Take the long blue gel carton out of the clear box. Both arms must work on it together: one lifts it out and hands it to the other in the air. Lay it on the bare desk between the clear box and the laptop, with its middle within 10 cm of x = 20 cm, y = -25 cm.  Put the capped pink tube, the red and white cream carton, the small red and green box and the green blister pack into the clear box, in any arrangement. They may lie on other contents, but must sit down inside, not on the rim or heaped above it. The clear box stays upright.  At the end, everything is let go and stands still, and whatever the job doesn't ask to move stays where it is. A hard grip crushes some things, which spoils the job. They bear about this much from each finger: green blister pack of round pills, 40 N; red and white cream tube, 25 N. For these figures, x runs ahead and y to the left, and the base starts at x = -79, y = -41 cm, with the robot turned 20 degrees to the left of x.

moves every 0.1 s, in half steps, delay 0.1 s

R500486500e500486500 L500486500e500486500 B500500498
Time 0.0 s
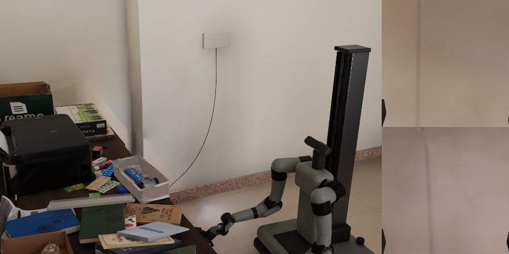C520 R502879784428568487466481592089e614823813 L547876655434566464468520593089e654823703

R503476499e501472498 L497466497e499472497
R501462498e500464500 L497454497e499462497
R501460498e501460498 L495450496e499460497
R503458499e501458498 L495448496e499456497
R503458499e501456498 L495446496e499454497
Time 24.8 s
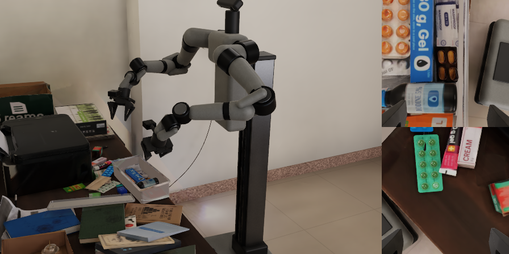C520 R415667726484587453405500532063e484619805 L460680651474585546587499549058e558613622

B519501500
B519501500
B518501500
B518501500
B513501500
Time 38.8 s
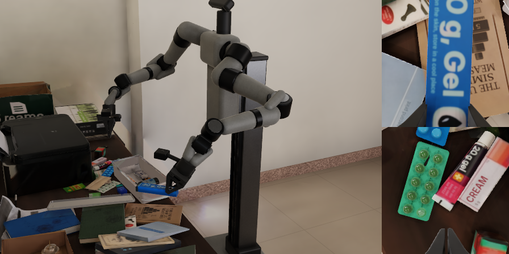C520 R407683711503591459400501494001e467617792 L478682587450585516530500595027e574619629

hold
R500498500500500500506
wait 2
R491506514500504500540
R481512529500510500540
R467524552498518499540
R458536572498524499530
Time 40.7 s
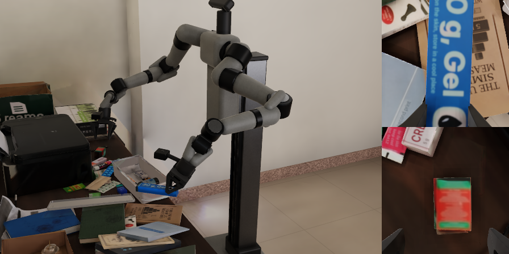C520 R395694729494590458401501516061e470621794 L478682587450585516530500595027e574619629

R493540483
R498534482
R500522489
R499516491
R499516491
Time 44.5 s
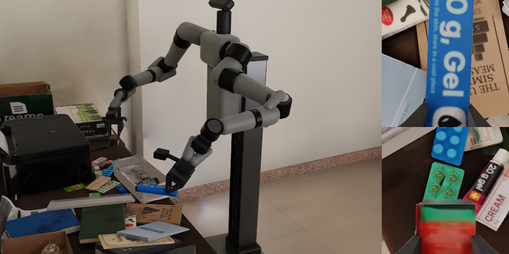C520 R415684702502590457400500496031e468620789 L478682587450585516531500595027e574619628

R561488388497478501500
R562492390499478502500
R563492388500476500500
R565492387498476499500
R561488386497478501500
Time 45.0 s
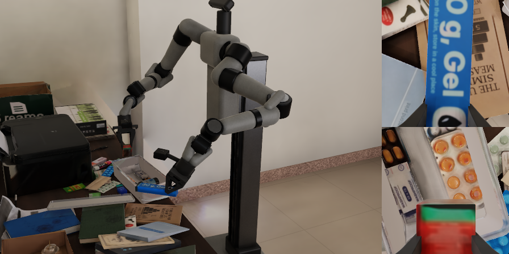C520 R433684675511590458403500475031e463623772 L478682587450585516531500595027e574619628

R566490385498478499500
R568492386500476500500
R566492385497476501500
R568492384498476499500
R561500399498480499500
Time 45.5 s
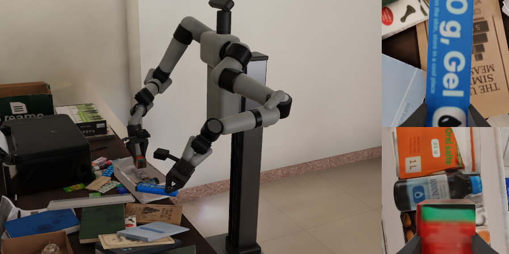C520 R449685648519591462410500457030e463624750 L478682587450585516531500595027e574619628

R554504413497484501500
R537514443498492499500
R527524465
R514516484
R505508498
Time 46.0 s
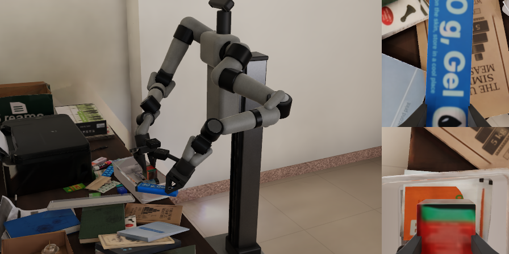C520 R459688632522590464414500448030e466623734 L478682587450585516531500595027e574619628

hold
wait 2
R504518495
R510538491497498501500
R510532497
R508526496
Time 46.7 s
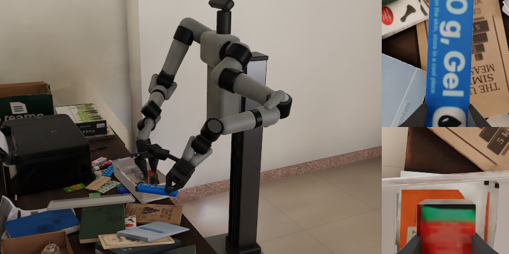C520 R460693632522590464415500448030e468625732 L478682587450585516531500595027e574619628

R504528495
R505528493
R503518499
R499510497
R498510495
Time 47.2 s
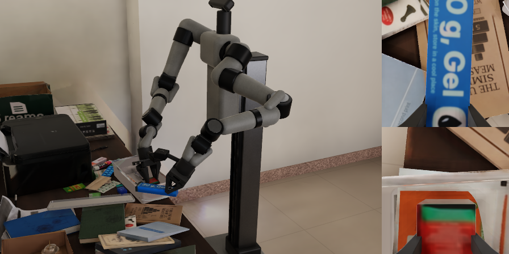C520 R461700632522591464415500447030e470626731 L478682587450585516531500595027e574619628

R499512496
R498514499
R499512497
R498510495
R499508496
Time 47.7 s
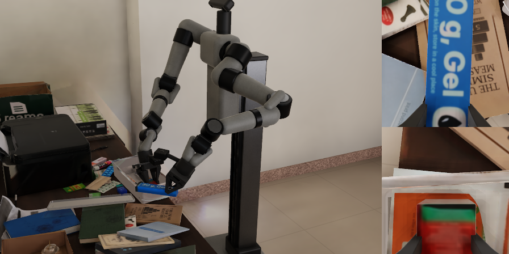C520 R461703632522590464415500447030e471627730 L478682587450585516531500595027e574619628

R497502497498500499517
R499498497498500499517
R498498499498502499511
hold
hold
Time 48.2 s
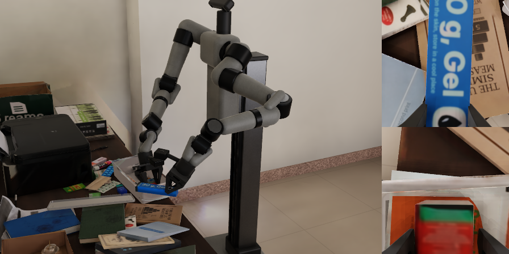C520 R461704631522590463416499447046e472627729 L478682587450585516531500595027e574619628

hold
hold
hold
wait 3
R500474500
R498450499
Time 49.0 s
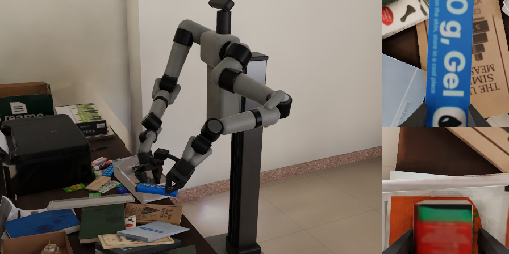C520 R461704631522590462415499447046e471627730 L478682587450585516531500595027e574619628

R493414508500502500500
R490396522502504501500
R468426567502516501500
R450468607502526501500
R440514634505534498505
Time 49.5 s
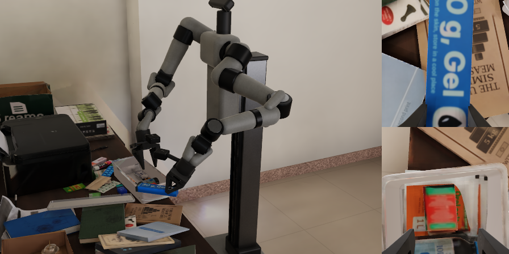C520 R457683637519589458411497454046e466625741 L478682587450585516530500595027e574619628

R432530637505538498505
R446530629503536497505
R449524626503534497500
R447524625503534497500
R446524627501534496500
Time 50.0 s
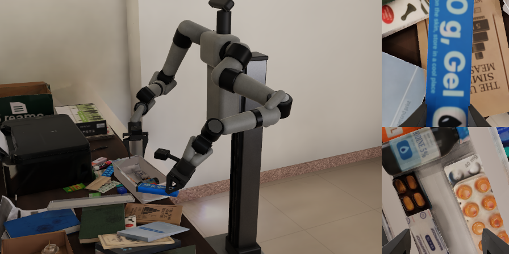C520 R441687668506589455401499484052e468630767 L479682587450585516530500595027e574619629

R451526627501534496505
R453526626503534497505
R456530622503532497506
R455530620501532496500
R466540601501522496500
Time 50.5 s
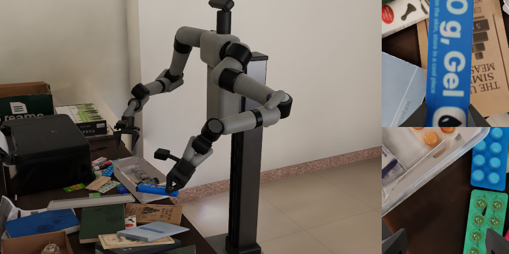C520 R425692699493589456401500515058e476632786 L479682587450585516530500595027e574619629

R474544578499514497500
R488540547499506497500
R492538533
R498518512
R499504504
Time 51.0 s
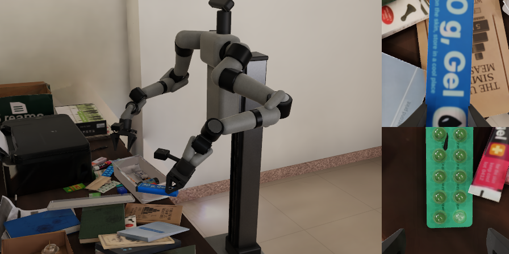C520 R419701714489589457403500525059e482633793 L478682587450585516530500595027e574619628

hold
R501498496
R501498496
R501496498
R501498498
hold
R496512488
R493522478
R494524475
R497508478
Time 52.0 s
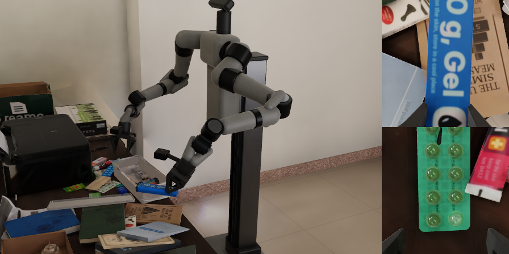C520 R418705713490590457403501525059e482634791 L478682587450585516530500595027e574619628

R498508489
R498514493
R502518494
R502514494
R502514494
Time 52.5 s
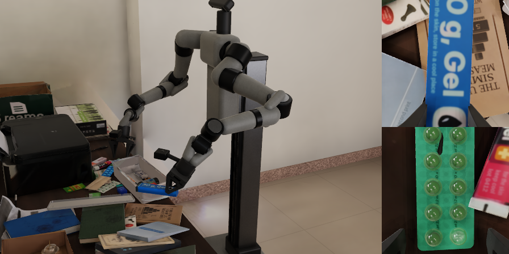C520 R418708711490589456403501525059e482636789 L478682587450585516530500595027e574619628

R501516496
R501514496
R501508496499498502495
R504502495499498502495
R505502498500500500494
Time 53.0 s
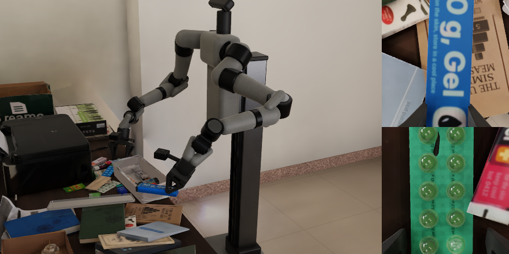C520 R417710711489589456403500525056e482637788 L478682587450585516530500595027e574619628

R504504499500500500494
R504502499500500500494
R503500499500500500494
R502500501500500500494
R502502501500500500494
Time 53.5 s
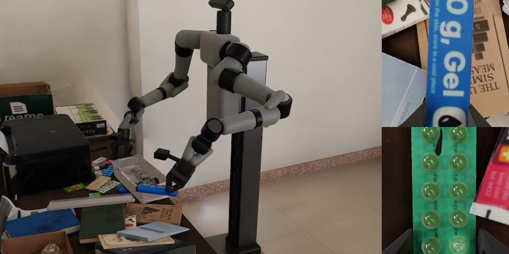C520 R417711711489589456403500525045e482637788 L478682587450585516530500595027e574619628

R502500501500500500494
R503500499500500500494
R502500501501500498495
R502500501501500498495
R501498498500500500507
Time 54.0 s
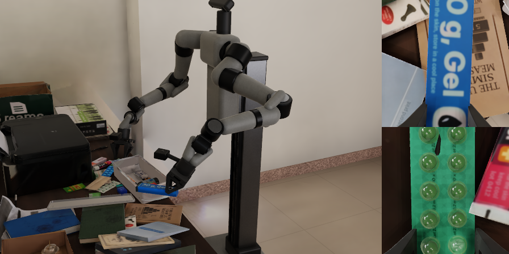C520 R417711711489589456403500525041e482637788 L478682587450585516530500595027e574619628

hold
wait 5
R504496499
R511494500
R518490504
R520484505
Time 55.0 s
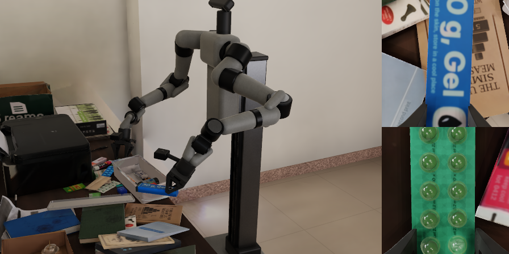C520 R419710710489589455403500524041e482637788 L478682587450585516530500595027e574619628

R512448508
R513416507
R514396486500488500500
R511396470501476503500
R519424439499460502500
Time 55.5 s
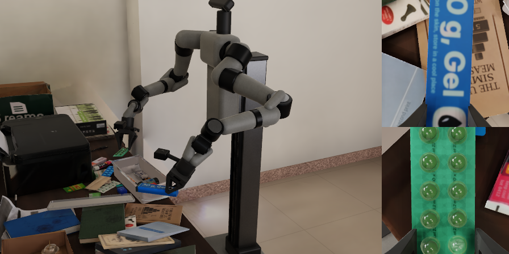C520 R424694708492589455402500519041e481632792 L478682587450585516530500595027e574619628

R529456419500450500500
R524482413501446503500
R518484407499446504500
R518486402499446504500
R523490400499446504500
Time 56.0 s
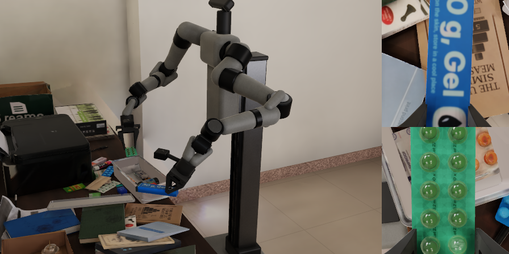C520 R433688688513589457403502474041e468624784 L478682587450585516531500595027e574619628

R523498406497454501500
R520506418497466501500
R515514446499482502500
R513518464498494499500
R502508484
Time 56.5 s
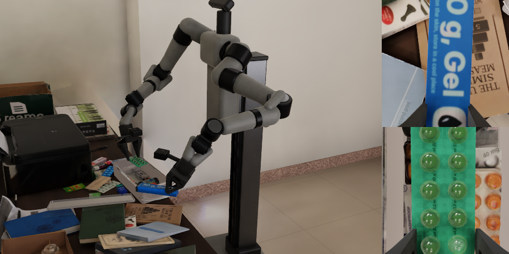C520 R439691669525589462415501447041e463623768 L478682587450585516530500595026e574619628

R499504497
hold
R496498501
R496498501
R496496501
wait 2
R494516498501502503500
R489534496
R492542497
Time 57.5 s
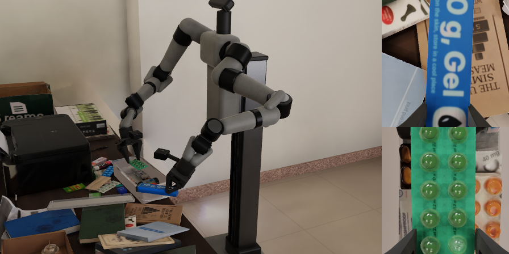C520 R439694668524589462415501447041e463625766 L478682587450585516530500595027e574619628

R497534497
R493524495
R495512496
R497508497
R497510497
